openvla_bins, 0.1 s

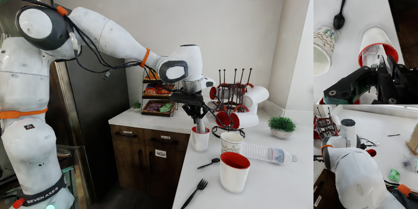R 196 82 622, 23 88 41, -71 -13 69, 11. Camera 426, -5 -96 -27

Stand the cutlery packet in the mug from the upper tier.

128 130 129 128 128 128 0
